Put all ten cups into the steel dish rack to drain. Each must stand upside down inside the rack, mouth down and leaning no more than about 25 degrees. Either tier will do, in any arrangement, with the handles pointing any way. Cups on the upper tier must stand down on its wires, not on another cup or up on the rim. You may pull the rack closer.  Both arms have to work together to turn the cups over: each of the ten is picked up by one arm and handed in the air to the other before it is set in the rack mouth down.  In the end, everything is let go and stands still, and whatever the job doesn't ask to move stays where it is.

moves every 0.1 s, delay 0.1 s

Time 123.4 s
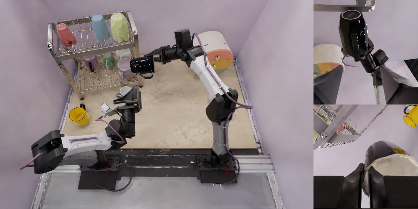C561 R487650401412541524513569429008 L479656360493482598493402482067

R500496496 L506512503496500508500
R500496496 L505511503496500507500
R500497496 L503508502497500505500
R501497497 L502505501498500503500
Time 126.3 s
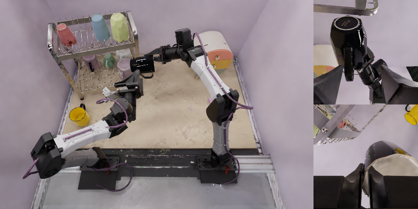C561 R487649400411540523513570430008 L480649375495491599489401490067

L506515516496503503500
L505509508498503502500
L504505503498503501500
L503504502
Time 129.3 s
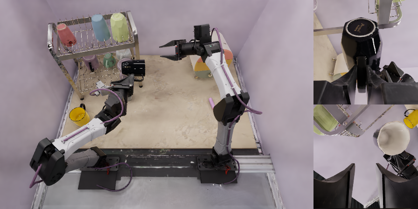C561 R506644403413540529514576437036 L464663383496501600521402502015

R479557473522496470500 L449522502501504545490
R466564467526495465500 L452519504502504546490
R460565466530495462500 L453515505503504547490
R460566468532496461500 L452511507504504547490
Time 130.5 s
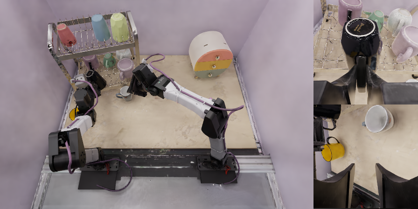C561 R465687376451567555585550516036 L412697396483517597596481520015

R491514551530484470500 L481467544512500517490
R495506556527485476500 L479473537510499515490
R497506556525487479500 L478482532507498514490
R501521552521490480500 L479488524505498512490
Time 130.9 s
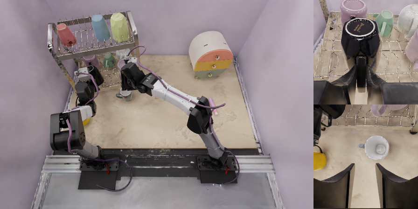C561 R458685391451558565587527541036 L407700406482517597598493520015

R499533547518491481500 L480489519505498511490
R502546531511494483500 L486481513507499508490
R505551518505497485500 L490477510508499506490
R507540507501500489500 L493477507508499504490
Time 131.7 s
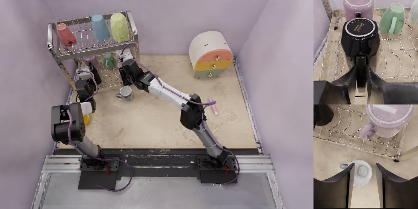C561 R457692402451554569585510552036 L404704409480519596598499521015

R507528501499502492500 L495477507508499503490
R507526501499502493500 L497478507508500502490
R505517501499501495500 L498480505507500502490
R503508500 L499487503505500501490
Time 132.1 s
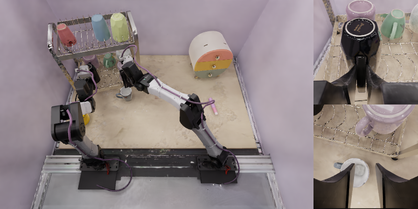C561 R459698403455557569586507551036 L403700410479515597598500521015

L500494501
R500498499
R500498499
R500498499
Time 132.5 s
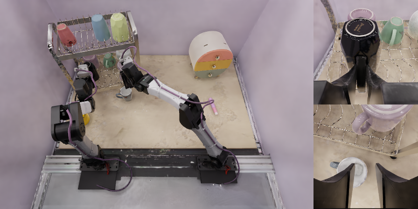C561 R459700403456558569586505550036 L402698411479511597598500521015

R500498499
R500498499
R500498499
R500498499
R500498499
R500498499
R500498499
R500498499
R500498499
R500498499
R500498499
R499498500
R499497500
R499497499
R499497500
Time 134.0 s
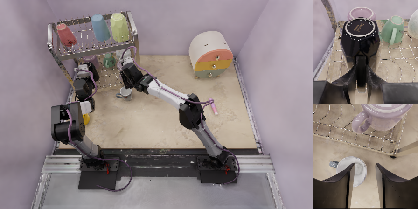C561 R459700403457558569586505550036 L402698411479512597598500521015

R499497500
R499497500
R496499502502500503500 L499501500501500501490
R493502505503501504500 L499503501502500502490
R492511505504501504500 L499508501
R492520504503501504500 L499513501
R493530503502501503500 L499522500
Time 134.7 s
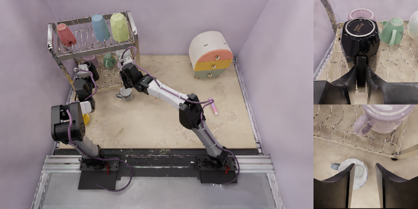C561 R458701403455556569586506551036 L402697411479510597598500521015

R494531503502501502500 L499532498497500501490
R494531504502501503500 L500533496495500500490
R495536503 L501530494494500500490
R497540502500501500500 L501524494495500500490
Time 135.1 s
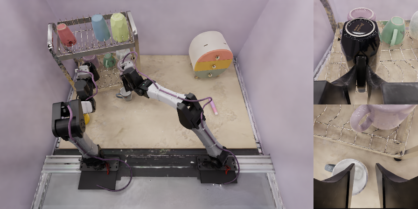C561 R458708403455555570586506551036 L402700412479509597598500521015

R498541500 L501522494496500501490
R499534500499501498500 L501522494496500501529
R502529498498501498500 L501522494496500501529
R501522499 L501522494496500500527
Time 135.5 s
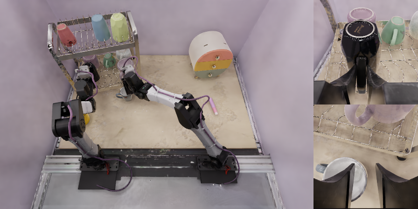C561 R458716403455556570586506551036 L402697413479505598598501521041

R501519499 L501533492491500499500
R501519499499501498464 L503538484489500498500
R500518499499501498464 L504536478488501498500
R501519499499501498477 L507527466490501498500
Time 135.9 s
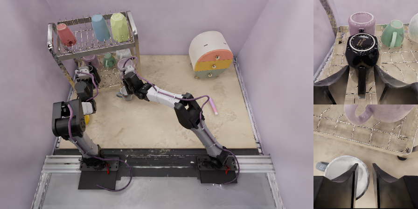C561 R457715404454555570586507551011 L402702410479508597598501521043

R504523498498501496490 L508515459492500499500
R504521498498501496490 L507509454491499498500
R504520498498501496490 L504509455488498496500
R505513497498501496490 L499512459483496494500
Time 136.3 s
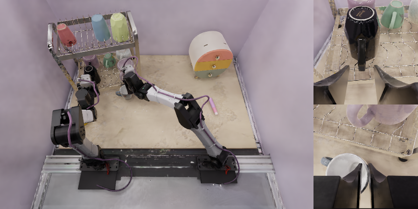C561 R457715403454555570586507551011 L405704399479513597598502521043

R506507496497501495490 L494519459477494491500
R508491495496501494490 L490523456471492488500
R509476494496501494490 L488525452468491485500
R507462493496503498490 L487520450466489483500
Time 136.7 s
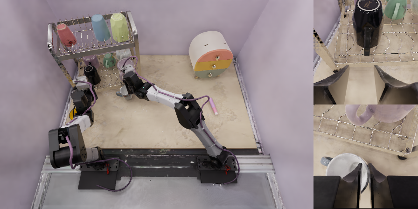C561 R459714402457560568586505551011 L403702388475528593597500526043

R503450495497504503490 L487515446465488482500
R503453486492509510490 L487513442463487481492
R505456477487514516490 L487512438461487480492
R509463463479518522490 L487511436460486479494
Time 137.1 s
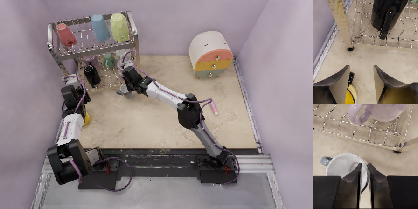C561 R460707400460564565589510545011 L395699377469552579592497538036

R510459452475520526490 L489509434460486478500
R515451451472521529490 L489511435460486477500
R518446454471522531490 L489512435460485477500
R525445464469522531490 L490515443465487479500
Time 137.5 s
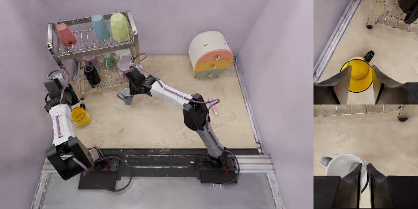C561 R466703387460573555592534521011 L386696364467577555584497554036

R532448470466522530490 L491516452470489482500
R540449481464522529490 L497521462478492486500
R545449485463522528490 L501524471483495490500
R546448484463520528490 L506518478488497493500
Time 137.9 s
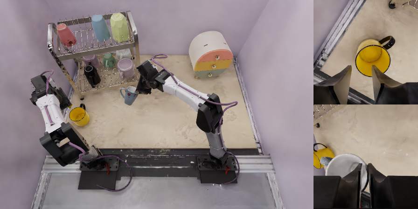C561 R478692382454579541582555486011 L381700356473589536578498562036

R544447481462518528490 L507512483491498494500
R543445480462517529490 L507511483492499495500
R543444480462516529490 L508510483492499495500
R544444482463516529490 L508510483492499495500
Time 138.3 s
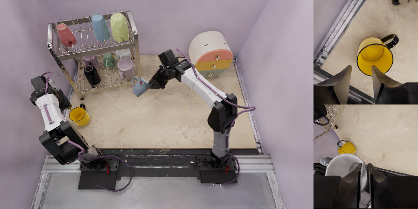C561 R494680383444578526561561449011 L381700355473590535578499562036

R544443483464515529490 L508510484492499495500
R539447484468513527490 L507509485493499495500
R535451485472511524490 L506508488494499496500
R524459487479507520490 L505506492496499497500
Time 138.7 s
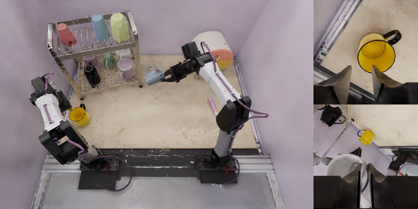C561 R510670385433572517536552422011 L382702352476592531578499563036

R517464489486504516490 L503502496
R507467488493501513490
R500471487496499511490
R496474487498498509490 L499499502
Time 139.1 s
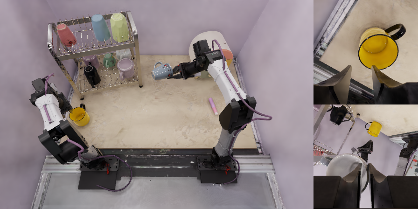C561 R515667385429569514527545415011 L383703351478593528578499563036

R496475487499497509490 L499499502
R496476488500497508490 L499499502
R496476489501497508490 L499499502
R497477490501498507490 L499499502
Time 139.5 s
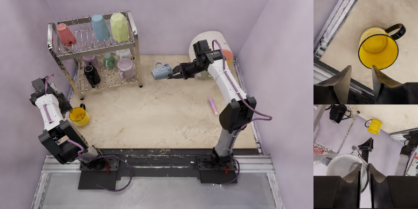C561 R515666384427568512527544414011 L383703351478593528578499563036

R498480492501498506490 L499499502
R499487495501499504490 L499499502
R499496499 L499499502
R500505501 L499499502
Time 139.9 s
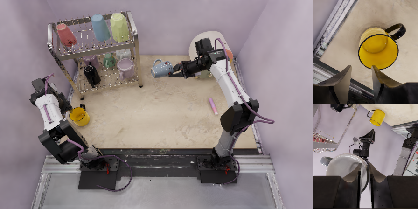C561 R514659381423563512525547416011 L383703351478593528578499563036

R501507503 L499499502
R501507503 L499499502
R501507503
R500507502
R500507502
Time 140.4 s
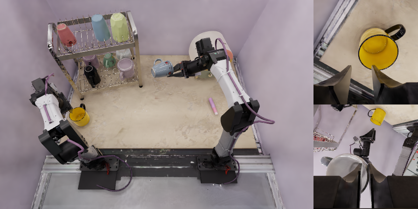C561 R514659381423563512525547415011 L383703351477593529578499563036

R500506502
R500504502
R500503503
R500503503
R500503502
R500503502
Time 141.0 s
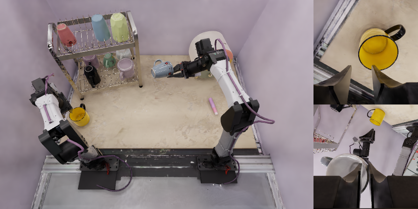C561 R514660381423563512525546415011 L383703351477593529578499563036

R500503502
R500503502
R500502501
R500502501 L497505504502500501500
R500502501 L493511507504500503500
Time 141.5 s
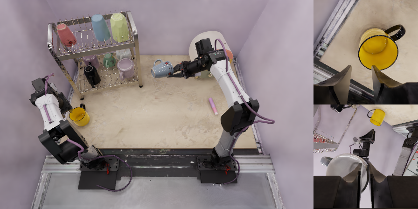C561 R514660382423563512525547415010 L383703351477593529578499563036

R500502501 L493520507504500503500
L496529503
L497532501
L496531501
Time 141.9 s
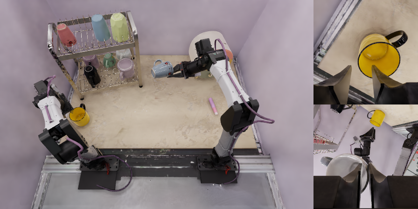C561 R514661382424563512525546415010 L382709353476592531578499563036

L496531501
L496531500
L498530498500500500500
L500528496499500499500
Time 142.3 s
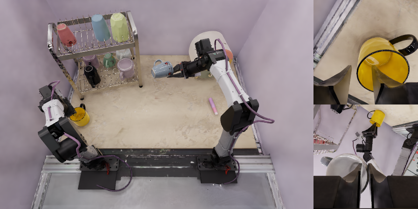C561 R514661382424563512525546415010 L382718352476592531577499563036

L502520495498501499500
L503513493498501499500
L503507494
L502505494
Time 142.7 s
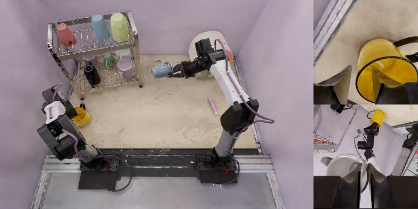C561 R514661382424563512525546415010 L382722352476592530577499563036

L502505494498501499464
L502504495499501499464
L502504495499500499478
L505506494498501498494
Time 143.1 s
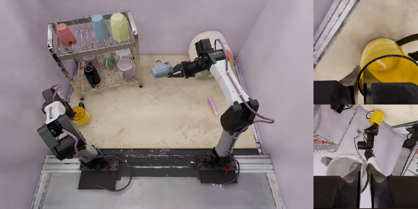C561 R514661382424563512525546415010 L381722352475592530577500564006

L505503494498501498494
L505502494498501498494
L506495492497501497494
L508487490496501496494
L508472490496500496494
L507457491497501497494
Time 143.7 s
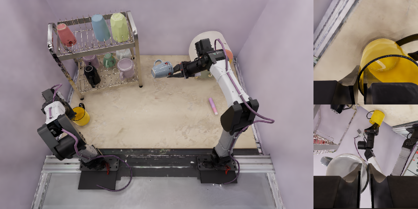C561 R514661382424563512525546415010 L383722350478594526577500564006

L505453497
L503454502504500502494
L520463499504501502494
L535470496503502502494
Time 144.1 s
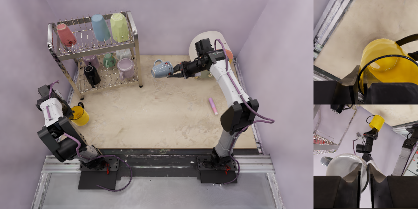C561 R514661382424563512525546415010 L384713348479595524577500564006

L558474494502503502494
L575478491502504501494
L586484485501504500494
L588488482501503500494
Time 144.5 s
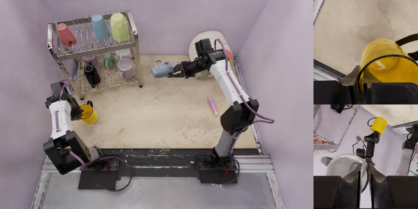C561 R514661382424563512525546415010 L405707347481594529583500555006

L586488485502502500494
L585487488504501500494
L585488490504500500494
L585487492505500499494
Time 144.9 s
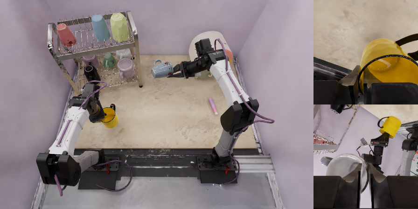C561 R514661382424563512525546415010 L435706342486594530591500541006

L586486495506501499494
L588485499507502498494
L586488500508502497494
L582490501508503496494
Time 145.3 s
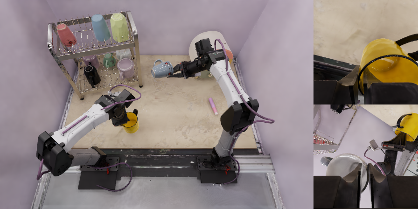C561 R514661382424563512525546415010 L463706338490595531596501528006

L563497503508501496494
L549501506508501496494
L530508510508499495494
L519513512509499496494
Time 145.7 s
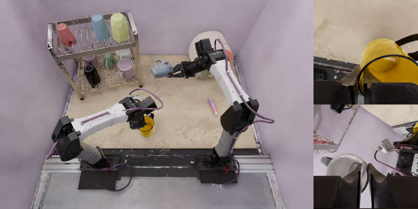C561 R514661382424563512525546415010 L479710336491595531597502523006

L512515511508498496494
L506518508506499498494
L506515507506499499494
L507513508506499499494
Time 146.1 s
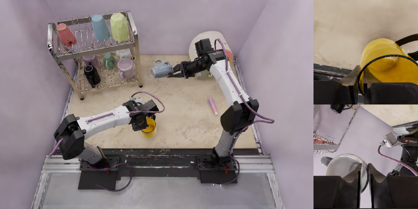C561 R514661382424563512525546415010 L479717336492594532597500524006

L506511507506499499494
L504510506505499500494
L502505504505500500494
L502500504504500501494
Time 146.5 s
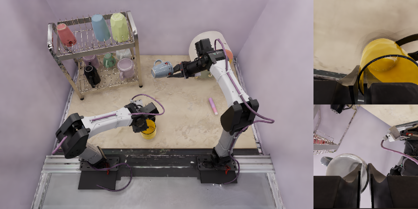C561 R514661382424563512525546415010 L479721336491594532597501524006

L503497505505500500494
L503495505505500500494
L503495505505500500494
L503495505505500500494
L503495505505500500530
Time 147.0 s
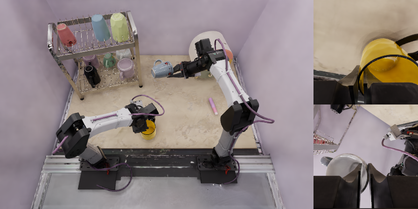C561 R514661382424563512525546415010 L479722336491594532597501524006

L503495505504500500530
L502494504503499500526
L500494502
L500487499
